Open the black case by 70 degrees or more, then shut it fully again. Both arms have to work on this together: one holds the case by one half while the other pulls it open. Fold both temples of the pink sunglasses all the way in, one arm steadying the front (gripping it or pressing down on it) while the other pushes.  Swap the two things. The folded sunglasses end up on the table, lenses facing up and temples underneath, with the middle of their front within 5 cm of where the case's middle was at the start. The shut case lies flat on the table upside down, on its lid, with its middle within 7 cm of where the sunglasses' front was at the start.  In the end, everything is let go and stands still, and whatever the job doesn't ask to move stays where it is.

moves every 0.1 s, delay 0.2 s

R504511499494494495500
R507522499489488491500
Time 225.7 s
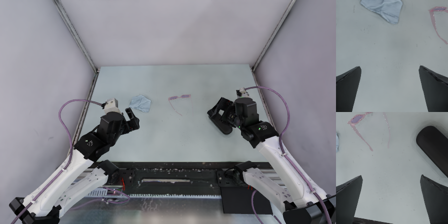C561 R554671342479560577588546488085 L449671334509554584595470510085

R513534499481479484500
R516536500477471480500
R516531501475464479500
R517528501475460478500
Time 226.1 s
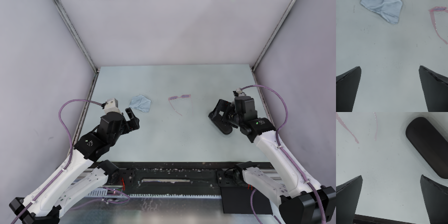C561 R557678341480569570592539488085 L449671334509554584595470510085

R518525501475459478500
R520526500475459478500
R521525501475461478500
R524523502476462478500
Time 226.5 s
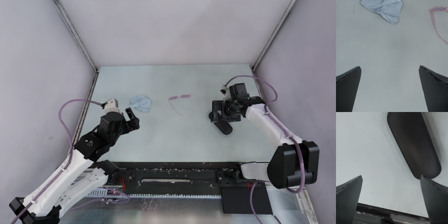C561 R563691344481592535598515513085 L449671334509554584595470510085

R522516504480468480500
R520510504484473483500
R514503503489480487500
R510498503493485491500
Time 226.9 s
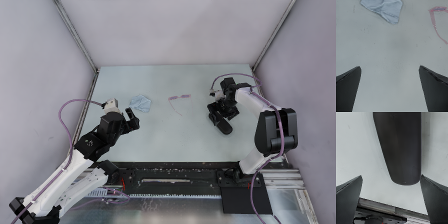C561 R569700347492599508591504541085 L449671334509554584595470510085

R507495502496490494500
R504494500497494496500
R503494498497496497500
R501495498498497498500
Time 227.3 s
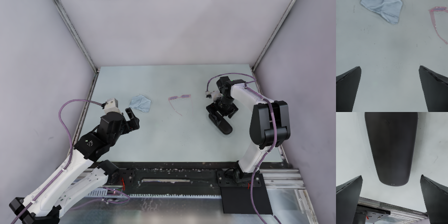C561 R571702349498600502585500553085 L449671334509554584595470510085

R501495499498497498500
R501496499498498498500
R500496499
R500498499
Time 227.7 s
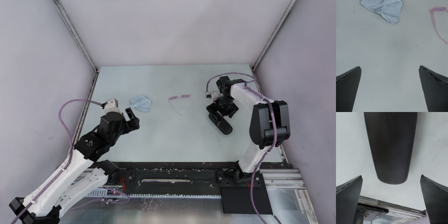C561 R571701349500600501584500554085 L449671334509554584595470510085

R501499498
hold
hold
hold
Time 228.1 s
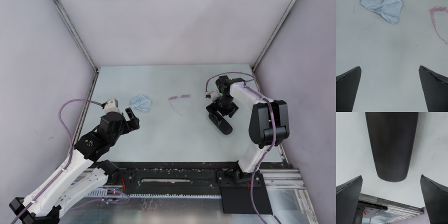C561 R571700348501600499583499555085 L449671334509554584595470510085

hold
R500508501
R500514500
R500519500
R501521498
R501521498
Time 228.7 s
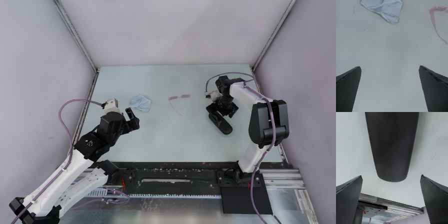C561 R571701348501600499583500555085 L449671334509554584595470510085

R501518499
R501517499
R501517499
R501517498
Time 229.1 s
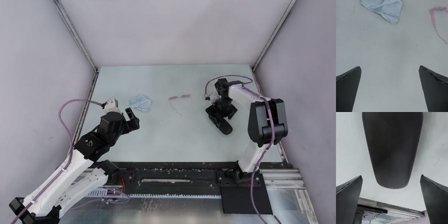C561 R571705348501600499583500555085 L449671334509554584595470510085

R501515498
R501511498
R501508498
R501507498
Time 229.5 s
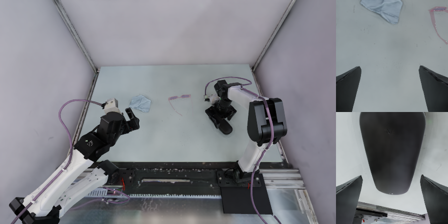C561 R572708348501600499583500555085 L449671334509554584595470510085

R501507497
R501507497
R501506497
R501503499
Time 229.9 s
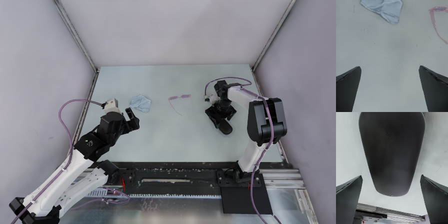C561 R571709348501600499583499555085 L449671334509554584595470510085

hold
hold
hold
hold
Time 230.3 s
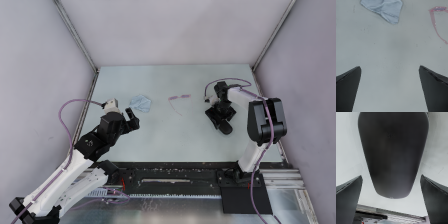C561 R572710348501600499583499555085 L449671334509554584595470510085

hold
R500500499500500501460 L508507504494503497500
R500500499500500501460 L516513508487505494500
R500500499500500501460 L528519516477509489500
R499500499500500501460 L540516522472511483500
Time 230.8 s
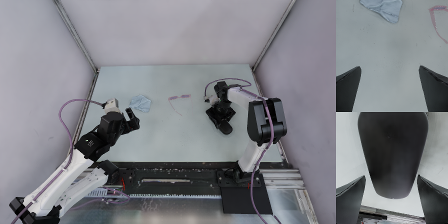C561 R572710348501600499583499555075 L449671334509555583595470510085

R497486496503500500460 L551506527470514477500
R495472493507499500460 L558501528469515472500
R484454490516497499490 L560498526468515470500
R474438492526496499490 L560496525467514470500
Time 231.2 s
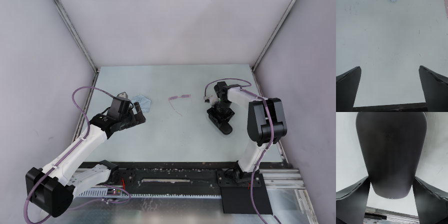C561 R572710347502600500583499556061 L457684341518580558593467516085

R447440497539494499490 L560496522466514471500
R429452502547494500490 L558496520464513471500
R419470506550495499490 L557493518464513471500
R417477513553498501490 L556489516463512471500
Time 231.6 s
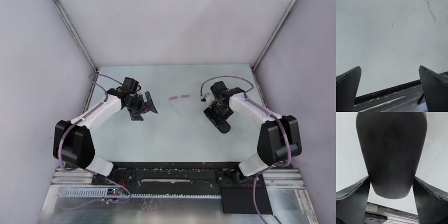C561 R561696343500597524577485562061 L473688352543587525586452520085

R421475520555501502490 L557480507466512472500
R423469523558502505490 L557472496468512473500
R434465526553503507490 L550467483474511476500
R444468525547504507490 L546464477478510479500
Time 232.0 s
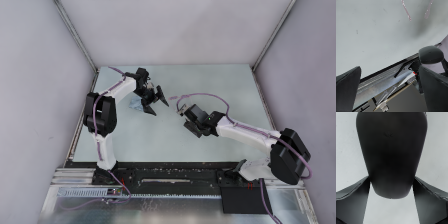C561 R536695338497581559562455564061 L488692362562578493576443531085

R464472523535506507490 L534467478485508483500
R477473520527506507490 L523471485490505487500
R488474516519506507490 L513477491494503490500
R492476513514505507490 L507481495496502493500
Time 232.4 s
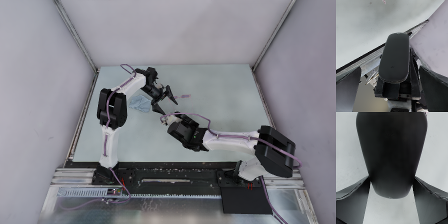C561 R520693341492556582559436549061 L500687360571565475570438536085

R495480510511505506490 L506483496497501494500
R496483508509505505490 L506485496497501495500
R497485507508504504490 L505486496497501495500
R497486506507504504490 L505486496497501495500
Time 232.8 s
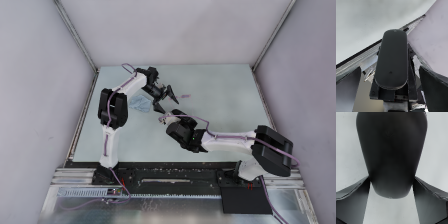C561 R518691343492549587561434543061 L501686359573563473568436536085

R497487505506503504490 L505488496498501495500
R498490503505503503490 L504491497498501496500
R498493502503502502490 L503496497
R498495501 L501498498
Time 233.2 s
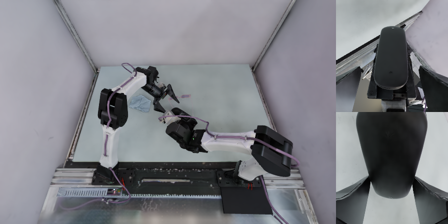C561 R518689344493545589563433539061 L502683359575560472566435538085

R499497501
R498498501
R498499500 L500502501
R498499500 L500502501
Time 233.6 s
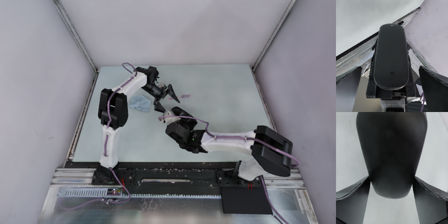C561 R518688344494543590564432536061 L503682358576558470565434538085

R498499500 L500502501
R498499500
hold
hold
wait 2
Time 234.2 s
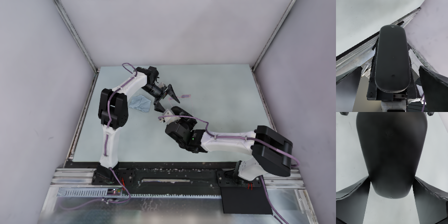C561 R518687345494542590565432536061 L503682358576558470565434538085

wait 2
L505501495
L509502491
L512503488500501500500
L511503487
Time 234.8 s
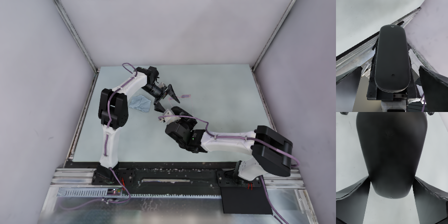C561 R518687344494542590565433536061 L503682358576558470565434538085

L508500489
L506497491
L505495492
L505491492502498498500
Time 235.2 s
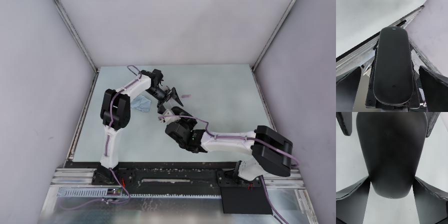C561 R518687344494543590564432536061 L507685354575558467566435537085

L506489492503498498500
L504488493503498498500
L502488496502499498500
L500489497
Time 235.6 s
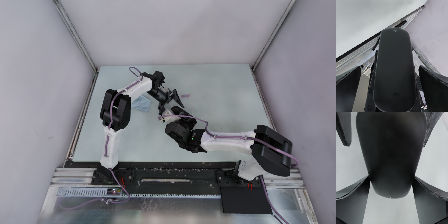C561 R518687344494543590564433536061 L509686352575558467566435537085

L499490498
L499490498
L499490498
L499490498
L499491498
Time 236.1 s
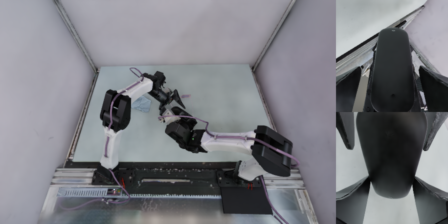C561 R518687344494543590564433536061 L510686352575558468566435537085

L499495499
hold
L499503500
L499503500
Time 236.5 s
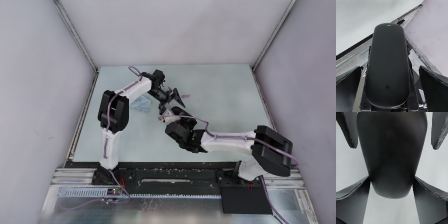C561 R518687344494543590564433536061 L510683351576557469565433536085

L500503500
L500502500
L500503500
L500502501
L500502501
L500502500
L500502500
L500502500
L500502500
L500502500
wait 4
L500502500500500500460
L500502500500500500460
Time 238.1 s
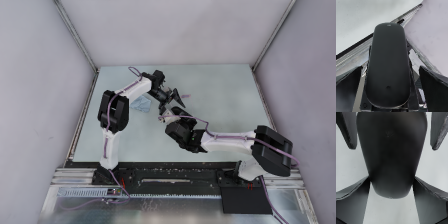C561 R518687344494543590564433536061 L510683351576557469565433536085

L500502500500500500460
L500501501500499500460
L500501501500499500460
L500500501500500500460
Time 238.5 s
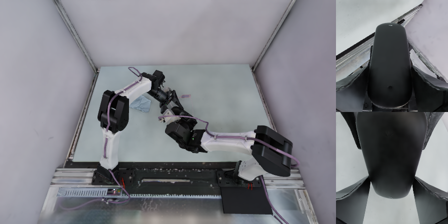C561 R518687344495543590564432536061 L509683351576557469565433536061

R499500500498497501490 L500502500504504499490
R499500499495495502490 L499505500508508498490
R499499497491492503490 L500505503517515496490
R499498495488489504490 L501505505525522493490
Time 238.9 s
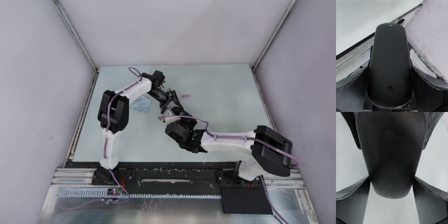C561 R518688344494543590564433537061 L509684351576557469565433536061

R501494494486487505490 L504500508533528491490
R501492493485486505490 L505497509538531489490
R501492493484485506490 L506494509541533488490
R500493493484485506490 L506492509542533488490
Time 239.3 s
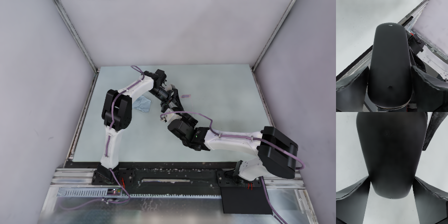C561 R518689343486553584562439549061 L510685353575557467563423512061

R499492494485486506490 L505490509540530489490
R498492494487487506490 L505488508537528490490
R497492496490490505490 L504487506528521492490
R498492497494493504490 L504488505521515494490
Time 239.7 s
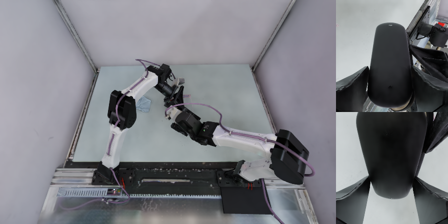C561 R519688342474564573558450564061 L513684357573560467551420467061

R498494497496495503490 L502490502513509497490
R498494497498497503490 L501492501509506498490
R499493498499498502490 L501491501507504499490
R500493498 L502491501506503499490
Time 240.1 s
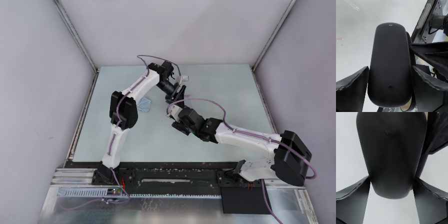C561 R519687342469567567556455570061 L513683358572562468541425448061

R500493499 L502491501505502499490
R500493499 L502491501505502499490
R500494500 L501492502505502499490
R499496501 L500494503504501500490
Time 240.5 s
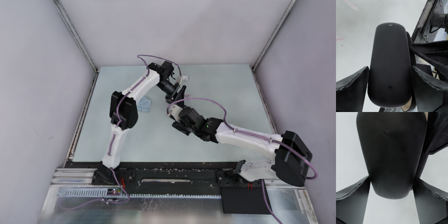C561 R519687342468568566556457571061 L514682358572562468540426446061

R498498501 L500496503
L500498502
hold
hold
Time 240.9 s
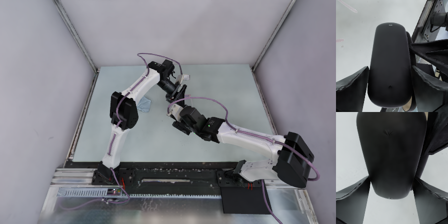C561 R519685342467567566556457571061 L514680358571562468538427443061

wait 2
R499501501502502500490 L499500502496495501490
R498500503504504500490 L499499502492491502490
R498500504509507499490 L497500501483484505490
R497501505512510498490 L496500499475478506490
R496503505516513497490 L495502495468473508490
R495505507518514497490 L494502495464469509490
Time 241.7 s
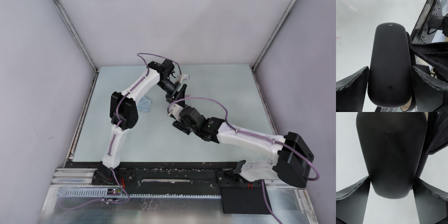C561 R519685342470566569557454568061 L514680358572562469544425451061

R497505507519515497490 L496500494464468510490
R499504507519515496490 L497498493464468510490
R500503506518514496490 L498498493466471509490
R501503505516513496490 L499498492469473508490
